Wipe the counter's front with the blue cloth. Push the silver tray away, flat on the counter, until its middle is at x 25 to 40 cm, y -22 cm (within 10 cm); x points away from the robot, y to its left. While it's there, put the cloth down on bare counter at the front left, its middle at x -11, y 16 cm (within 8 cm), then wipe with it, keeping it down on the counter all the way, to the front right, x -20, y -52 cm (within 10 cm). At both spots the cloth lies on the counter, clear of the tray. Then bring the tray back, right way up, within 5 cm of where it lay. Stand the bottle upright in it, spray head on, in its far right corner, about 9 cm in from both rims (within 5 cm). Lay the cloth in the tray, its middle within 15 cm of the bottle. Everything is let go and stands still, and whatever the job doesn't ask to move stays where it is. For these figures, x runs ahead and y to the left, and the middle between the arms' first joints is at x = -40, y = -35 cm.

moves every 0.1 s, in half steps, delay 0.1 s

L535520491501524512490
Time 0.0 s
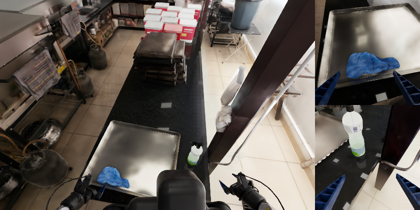C548 R615761337468557575592501539101e602733232 L412763332530560574593500463101e428737231

L570538484504548524490
L588548480502558526484e488476483
L588548478502556526489e476466480
L589550474501558528484
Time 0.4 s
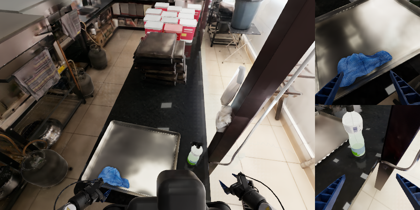C548 R615761337468557575592501539101e602733232 L425770329542564564574516435086e427736230

L587550476501558528489
L586546478501558528484e463474505
L588544480503558528489e453468512
L589548474501560528484
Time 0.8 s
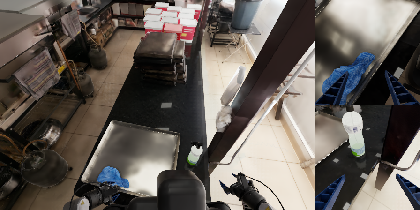C548 R615761337468557575592501539101e602733232 L440779326550572549543528414069e423732230

L589548476501560528489
L588544480503560528484e455496554
L588544480504560526489e449498568
L556526485502536516494
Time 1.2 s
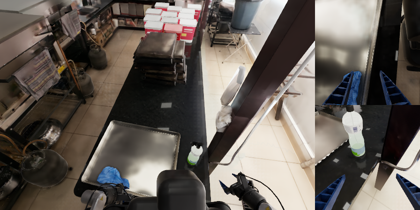C548 R615761337468557575592501539101e602733232 L459790320549583526492534406047e414730238

L522506496502512504500
hold
hold
hold
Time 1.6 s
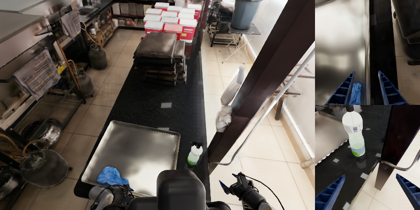C548 R615761337468557575592501539101e602733232 L464792319547585522480534408044e412731243

hold
L508524505
L515550511
L521556516
L521552516e508520521
L515540511e502512518
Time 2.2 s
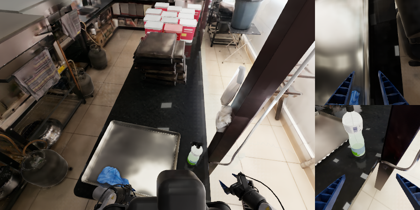C548 R615761337468557575592501539101e602733232 L467801322547585522480534408044e414735245

L509528507
L506514505500500500460
L504504504500500500460
L500500502500500500469
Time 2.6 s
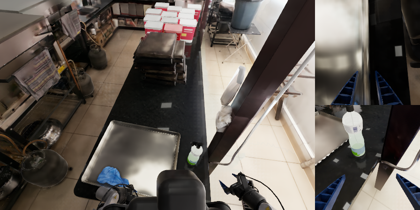C548 R615761337468557575592501539101e602733232 L469806323548585521480534408031e415737247

L500500502500500500489
L500500502500500500489
L500500502502498500489
L503492510
L506486517
L518484544500498498490
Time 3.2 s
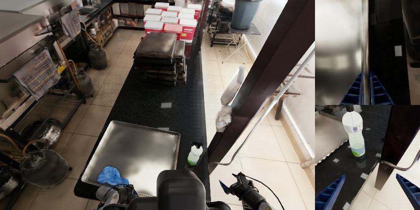C548 R615761337468557575592501539101e602733232 L469806323547586521480534408012e415737247

L530488567502496498490
L538490586504494498490
L540494586502494498490e510526587
L542494590502492500490e509518593
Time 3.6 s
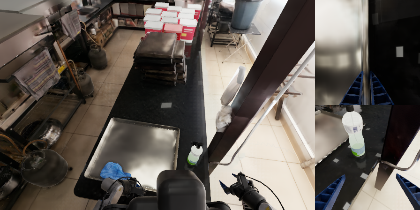C548 R615761337468557575592501539101e602733232 L474805335547586522484533407012e417743260

L538494590504494500490
L540492590504494498490
L540494586502494500490
L542492588502494500490e526502587
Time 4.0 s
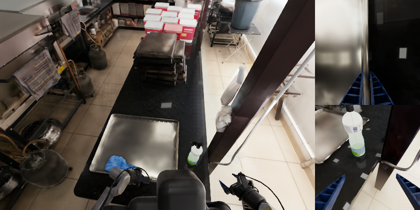C548 R615761337468557575592501539101e602733232 L481805352545586525489533406012e421747277

L542492588502494498490e524494585
L538490584504494498490
L537492578504494500490
L530492563
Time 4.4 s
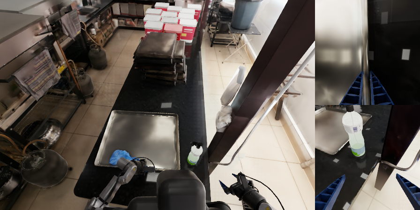C548 R615761337468557575592501539101e602733232 L488805368544586527494533406012e427747292

L523492552
L513492529e503488528
L509492513e495490516
L504494504
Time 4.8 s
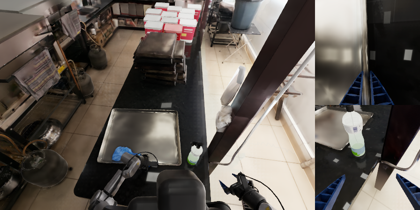C548 R615761337468557575592501539101e602733232 L492805376543586528495534406012e431746299

L504496504
L504494504
L502494504
L502494504
L502496502
L502496502
hold
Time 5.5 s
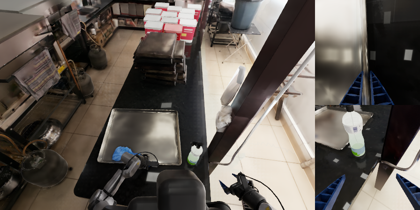C548 R615761337468557575592501539101e602733232 L492804376543586529495534406012e431745300

hold
hold
L500504502500500500529
L500506500500500500529
L498510500498500500523
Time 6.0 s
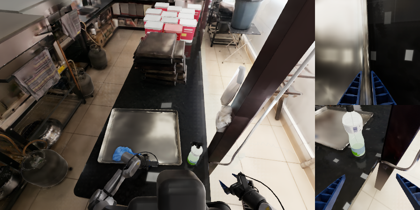C548 R615761337468557575592501539101e602733232 L492804377544585529495535406026e431745300

L497518492496500500505
L486480481
L475442466
L446440493489496511513e453454528
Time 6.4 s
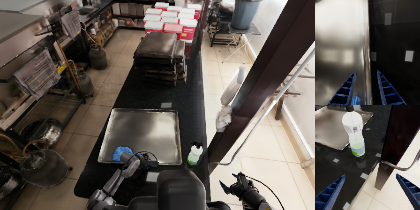C548 R615761337468557575592501539101e602733232 L491800376545585529495535406039e429743301

L426458517480492518513e462434563
L407464549477490526525
L402472557473490528518
L402472563471488527527
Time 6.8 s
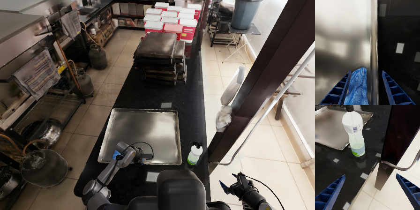C548 R615761337468557575592501539101e602733232 L476790381532593520497522402063e424732311

L400472561471488527518e531396593
L440484535482492516510e519428556
L473494511495496510500
L495510491
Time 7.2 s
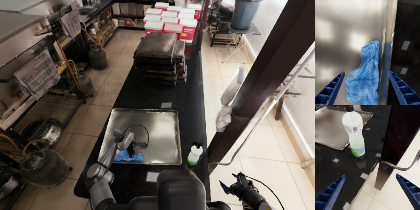C548 R615761337468557575592501539101e602733232 L462785392518598509502509400084e428717326

L495510491
L497508492
L497508492
L497506494
L496506496
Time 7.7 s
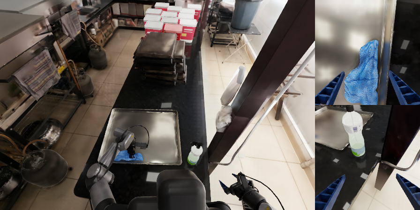C548 R615761337468557575592501539101e602733232 L462785391517598508501508400084e429717326

L496504498
hold
hold
hold
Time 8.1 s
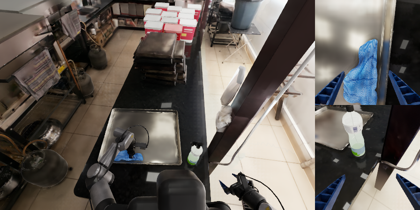C548 R615761337468557575592501539101e602733232 L461786391517598507502507400084e429717326

hold
L506534503
L512566505
L516582502
L514578503e527512507
L510560503e521502508
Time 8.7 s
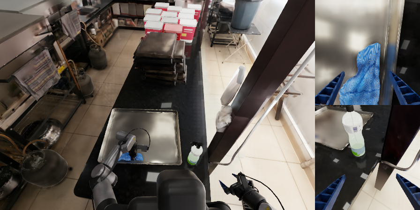C548 R615761337468557575592501539101e602733232 L464798392517598507501507400084e433721326

L506540503
L506518505500500500460
L504508502500500498460
L500502504502500498460
